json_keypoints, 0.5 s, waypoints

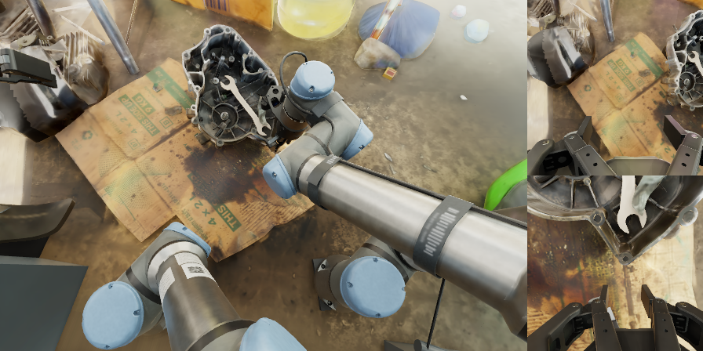R 409 -128 112, 12 9 -99, 50 -87 -2, 44. L 376 338 435, 49 3 -87, 3 -100 -2, 88. Camera 54 -18 755, 37 -7 -93, -9 -100 3
{"right": {"points": [394.3, -138.3, 231.1, 392.8, -100.4, 112.9, 424.4, -155.5, 111.9]}, "left": {"points": [317.1, 333.7, 539.8, 377.5, 284.1, 434.0, 374.0, 391.6, 436.3]}}

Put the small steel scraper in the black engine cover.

{"right": {"points": [295.0, -172.6, 172.3, 270.5, -152.9, 52.2, 320.0, -192.4, 52.4]}}
